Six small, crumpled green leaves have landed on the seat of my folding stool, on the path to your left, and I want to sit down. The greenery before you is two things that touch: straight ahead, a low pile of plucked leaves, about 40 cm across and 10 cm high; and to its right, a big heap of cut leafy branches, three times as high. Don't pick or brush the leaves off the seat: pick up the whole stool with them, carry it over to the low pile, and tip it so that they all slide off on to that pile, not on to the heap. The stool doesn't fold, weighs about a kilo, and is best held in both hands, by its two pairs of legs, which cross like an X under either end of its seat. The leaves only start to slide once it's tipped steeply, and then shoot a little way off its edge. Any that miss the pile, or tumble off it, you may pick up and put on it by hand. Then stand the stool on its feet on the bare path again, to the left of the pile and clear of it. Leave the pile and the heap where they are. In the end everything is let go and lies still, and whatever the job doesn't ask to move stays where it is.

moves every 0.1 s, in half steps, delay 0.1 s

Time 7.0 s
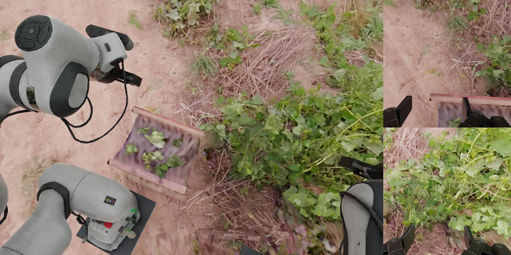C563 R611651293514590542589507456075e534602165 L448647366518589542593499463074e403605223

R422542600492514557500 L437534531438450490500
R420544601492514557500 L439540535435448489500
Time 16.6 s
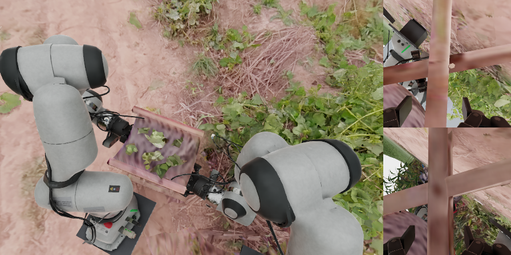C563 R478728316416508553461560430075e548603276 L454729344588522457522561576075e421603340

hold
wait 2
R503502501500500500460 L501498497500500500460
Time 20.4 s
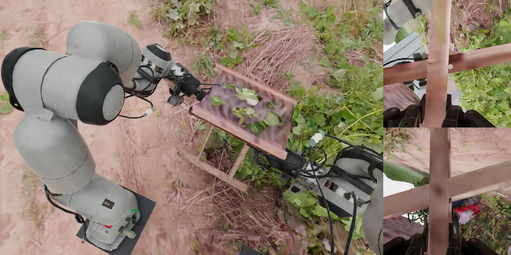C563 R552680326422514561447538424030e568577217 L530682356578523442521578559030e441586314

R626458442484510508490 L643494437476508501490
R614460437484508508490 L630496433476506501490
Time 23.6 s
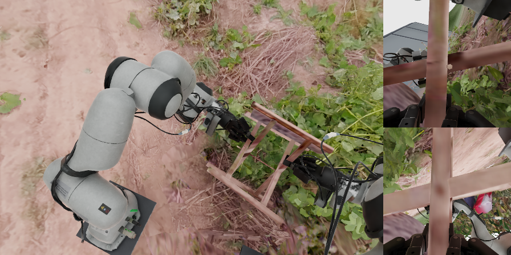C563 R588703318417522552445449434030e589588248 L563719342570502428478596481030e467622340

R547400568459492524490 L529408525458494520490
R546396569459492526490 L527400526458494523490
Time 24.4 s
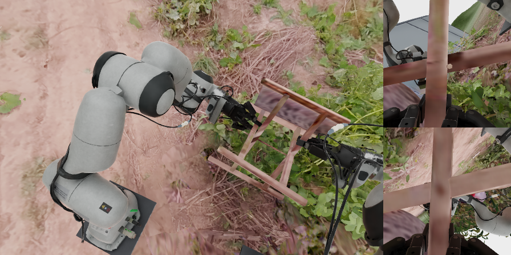C563 R592683329413518546454438437029e586585245 L565699349572498431472591468030e462612336

R386402529548494468490 L397388541554492469490
R374410535551498468490 L385398548553490467490
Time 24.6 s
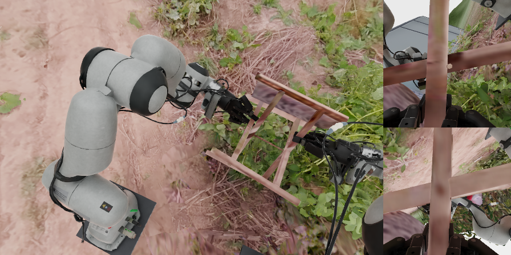C563 R585677330413519545452450428029e582582239 L559693352573502432478595480030e458606333

R361424545551498468490 L372412554553490467490
R354434550552498470490 L364422559552490466490
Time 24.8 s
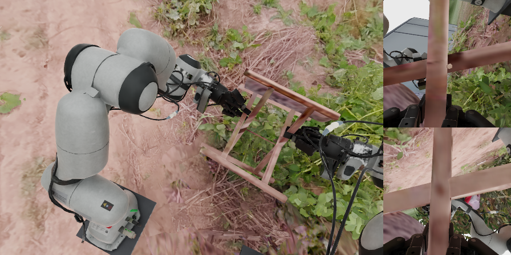C563 R576673333413519546450463422029e577580234 L551687356574507433485599493030e453600330

R347448557550500471490 L357434563552492466490
R344456560550500471490 L352442567550492467490
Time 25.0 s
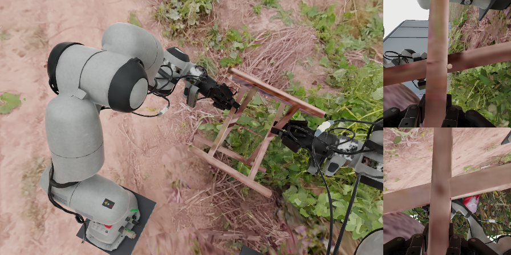C563 R565671336414519548449477417029e573578230 L540684361576510435492600505030e448597328

R343468563549500472490 L350452568548492468490
R345474566545500474490 L350460568547492468490
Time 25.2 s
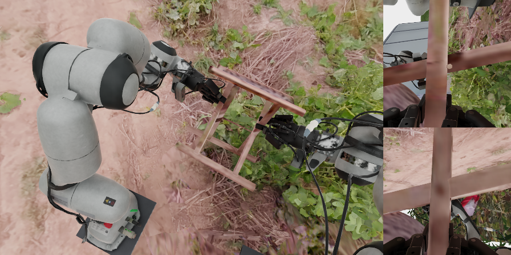C563 R552671340415519549449491415029e570578228 L528682367577513438498598518030e443594327

R349482569543498475490 L353468569543492470490
R350488571542498477490 L356476570541492471490
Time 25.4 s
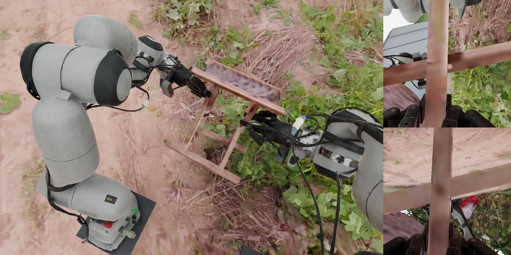C563 R540672345416519550449504414029e567578228 L516682372579515440504596529030e439594327

R352498576541498478490 L358484573540494472490
R353506582540498481490 L356492579539494475490
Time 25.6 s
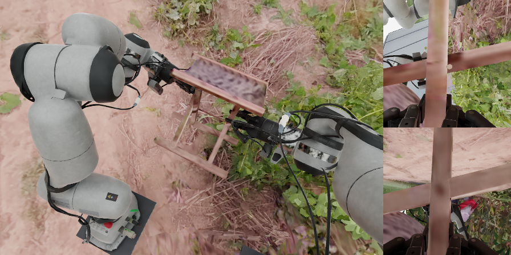C563 R528674348416519551451515414029e565578229 L504682376580515443510592538030e435593328

R355516590536498483490 L357504585535494477490
R356524599534498482490 L356514592533494478490
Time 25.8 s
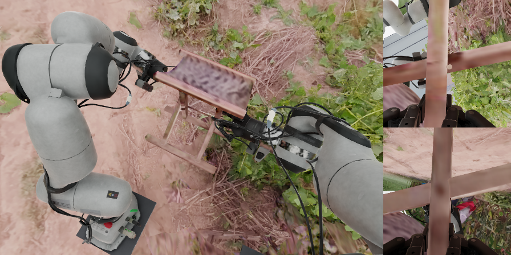C563 R516676351417517553452526416029e563578233 L493682379582517445513587547030e431594329

R356536604532498483490 L357528594531496477490
R354542605530496484490 L357536597529496478490
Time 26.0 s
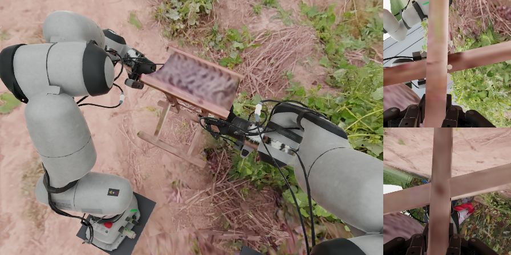C563 R506680355417517554454534418029e561580240 L482685384583518448516582554030e428596332

R356552604528496485490 L357546594527496479490
R356558604528498485490 L359554593527498479490
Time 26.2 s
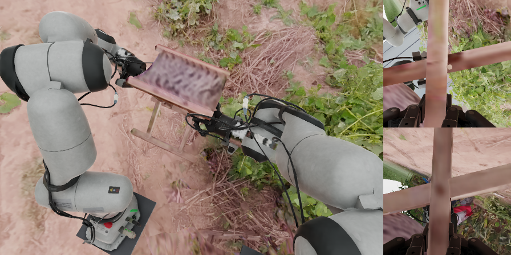C563 R495685360417516554456542420029e559583248 L472689389584519450519578560030e424600336

R358568600526498486490 L362564589525498480490
R361574596525498487490 L365570587524498481490
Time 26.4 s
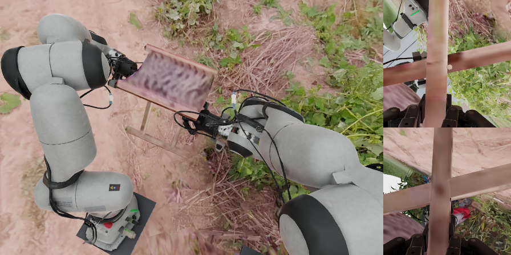C563 R485691365418516554458548423029e556587257 L461694394585519452521573565030e420605341

R376582591521498489490 L378578581520498483490
R387586585520498491490 L390584574518498483490
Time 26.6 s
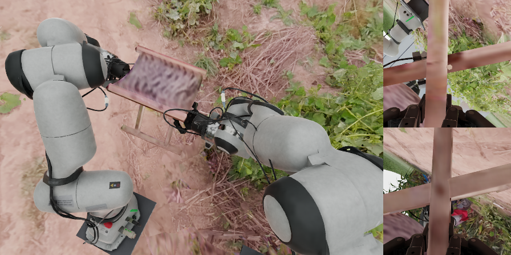C563 R476699369418515555460553425029e553593266 L452701398586519453522569569030e416612346

R411580572515498494490 L416580563515500485490
R431572562513500495490 L435572553511500487490
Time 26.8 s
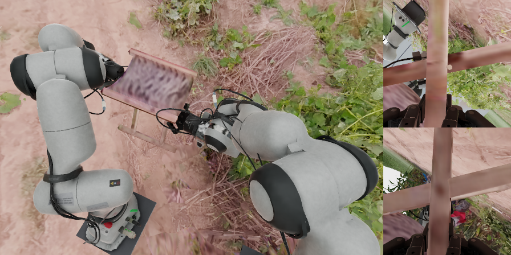C563 R468707373418515555462557427029e550600273 L444708402587519454523566571030e412620350

R452556550510500497490 L458556540508502489490
R466540543510500497490 L472542533508502489490
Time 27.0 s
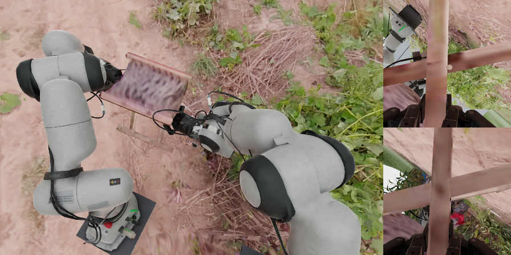C563 R464715375418515555463558428029e548607279 L440716404587519455524565572030e410627353

R476512535508500498490 L482514525506500490490
R480490531506500499490 L485492524506500490490
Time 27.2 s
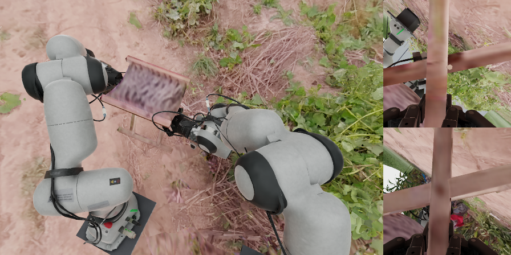C563 R463721376418515555463559428029e547611282 L439722405587519454524565572030e409632355

R482474530507500501490 L488476520506498490490
R481466528507498501490 L487468518506498490490
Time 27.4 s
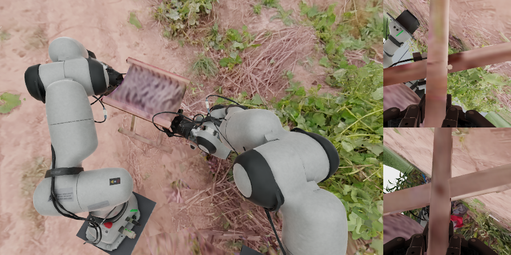C563 R463723377418516555463559428029e546613283 L439724406587519454524565572030e408634356

R483464527507498501490 L486466516506498490490
R482466525507498501490 L488468516506498490490
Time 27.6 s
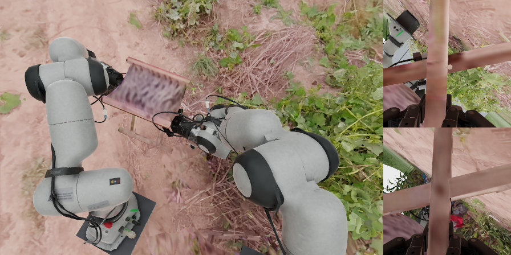C563 R463723377418515555463560429029e546613283 L439724406587519454525564573030e408635356

R483470523 L489472513504498491490
R489478517 L494482506502498492490
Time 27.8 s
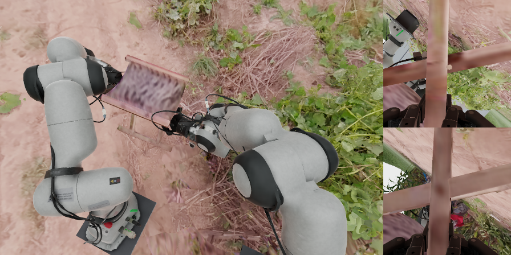C563 R462721378418514555463560429029e546613283 L438722407587519454525563573030e407635355

R495486512 L501494502
R501492506 L507502496
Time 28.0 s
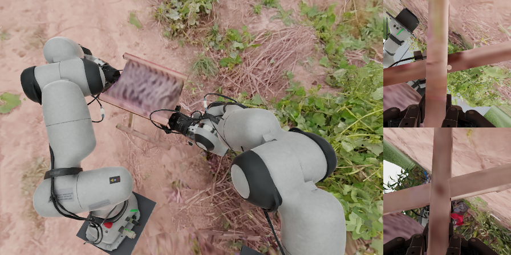C563 R460719379418513555463562430029e545613283 L436719408588517455526561575030e405635355

R505496504 L509506495
R505496504 L511506494
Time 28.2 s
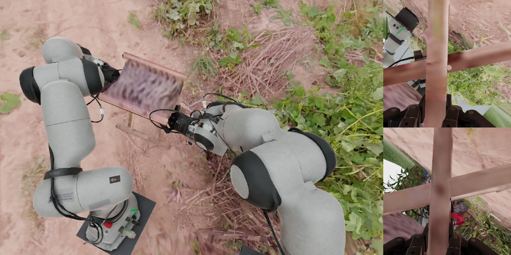C563 R460719380418513555464562431029e545613283 L436719409588517455526561575029e405635355

R505496504 L511506494
R505502504498502496490 L511514494500502496490
R505510504501502493490 L511522494502502492490
R502516504503502489490 L509530495504502491490
R502522504505502488490 L509534495505502488490
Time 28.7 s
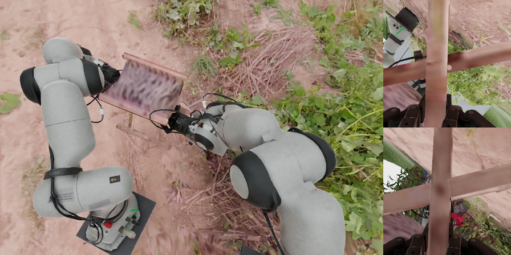C563 R460720380418514555464563431029e545613283 L436720408588516455527560575029e405636355

R500524504504502491490 L507534496504500491490
R498526505 L506534499503500494490
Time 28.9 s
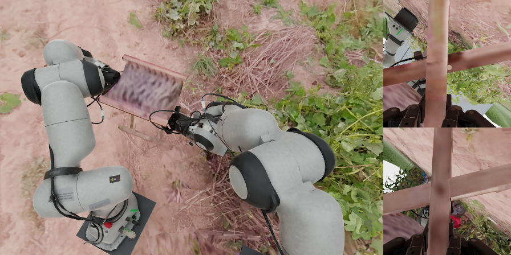C563 R461722379418516555467564431029e544613283 L437722408588515455529559576029e404638355

R498526508 L504532500
R497526511 L505530502
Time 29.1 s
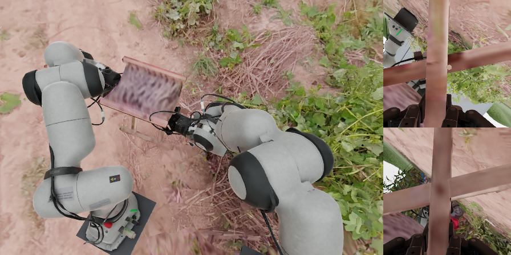C563 R461723379418517555468565431029e544613283 L437724408588513455529558576029e404639356

R497522511 L506528503
R498522510 L506526503
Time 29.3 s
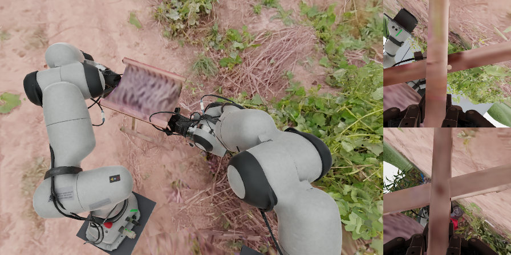C563 R461725379418518555468565431029e544614284 L436726408588513455530558576029e403641356

R498522510 L508524502
R498520510 L508522502
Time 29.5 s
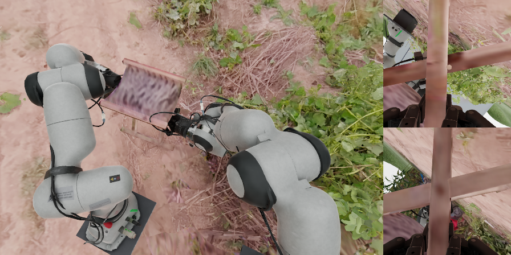C563 R461726379418518555468565431029e543615284 L436727408588513455530558576029e403642356

R498520510 L508522502
R498516510 L508516502
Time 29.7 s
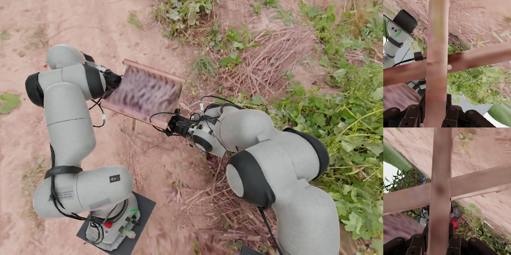C563 R461727379418518555469565431029e543615284 L436728408588513455530558576029e403643356

R500512509 L508514502
R500508509 L508510502
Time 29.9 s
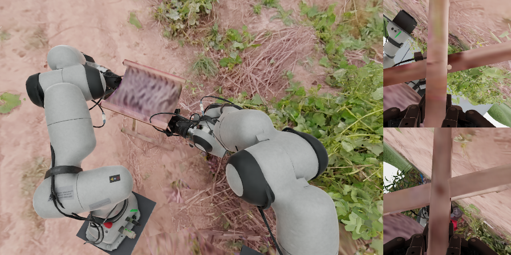C563 R460728379418518555469565431029e543616285 L436729408588513455530558576029e403643357

R500508509 L510510502
R500508509 L510510502
R500508509 L510510502
R500508509 L510510502
R500508509 L510510502
R502512504501502502540 L506510503500500500540
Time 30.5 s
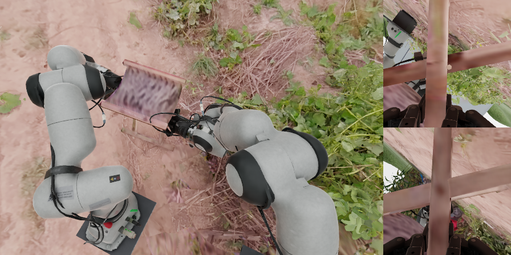C563 R460728379418518555469565431029e543616285 L436729408588513455530558576029e403643357

R504516500500500500540 L503512505500500500540
R510516497500500500540 L496516505500500500540
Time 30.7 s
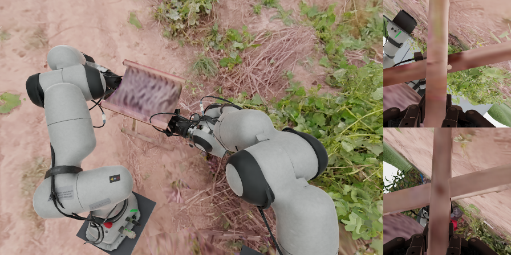C563 R460727379418518555468566431034e543616285 L436728408588513455530558576034e403643357

R514522492499500498531 L489522506500500500531
R528528481496500497519 L473528510499498503518
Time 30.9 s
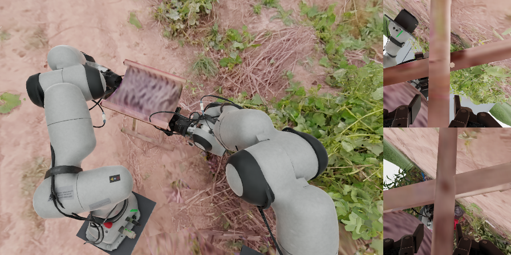C563 R460726381418517555468566432057e543616285 L437727407588512454531558576059e403644357

R539528470496500497506 L464532513
R563522453 L437528522500486504500
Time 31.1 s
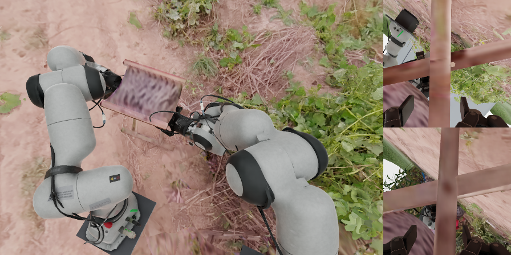C563 R460725381418516555468566432070e543616285 L436727407588511454532557575069e403644357

R586516432 L415524532500476504500
R619492405495498496500 L388516541498464505500
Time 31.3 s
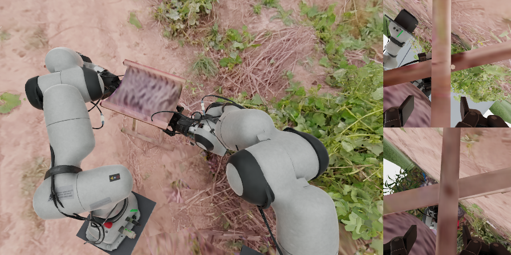C563 R463726381419516556467566433070e544616285 L432728408589511456530557577069e400646356

R647468384496496493500 L370508549497456506500
R654424377497494486500 L378496542495456507500
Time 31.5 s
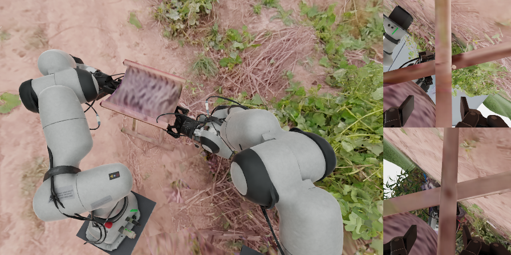C563 R470726378419516556467566433070e547613283 L423727411593511464524556579069e395647354

R654388375498492479500 L393490537495458507500
R641360378496490471500 L422480528495466507500
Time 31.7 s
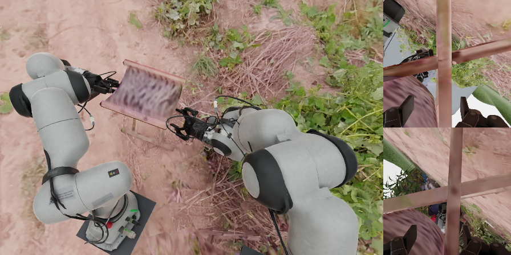C563 R478723375419517556468567433070e550608281 L415726413595511472518556581069e390647352

R631348381495490464500 L443470521495470507500
R630350383494488455500 L460460514493474508500
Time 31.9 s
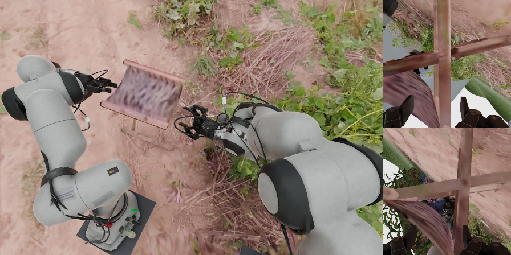C563 R490709369419522554475571434070e555595268 L406723414598510482510555583069e386646349

R631356385494488451500 L468454508493476508500
R640370385496488446500 L474452502493476508500
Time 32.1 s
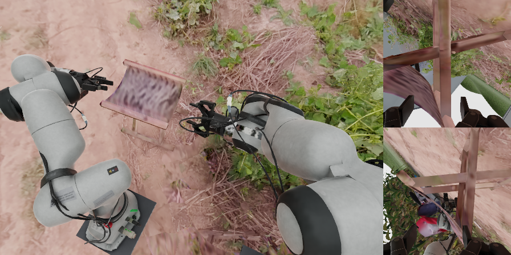C563 R498695365420530551485573433070e558586254 L403720415598510486506555583069e384643348

R647384388497488443500 L478452501492476506500
R655400386498488440500 L482456496490478507500
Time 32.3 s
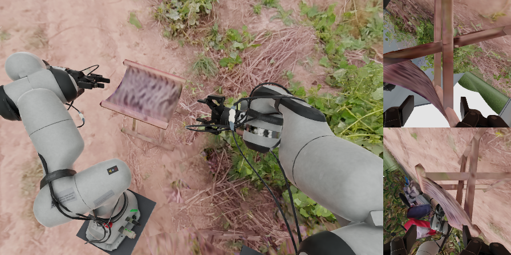C563 R507682360422540548498575434070e560580238 L400715415599510489504555584069e384639347

R662412387498488437500 L486458496490478507500
R669428383498490433500 L491462496492480506500
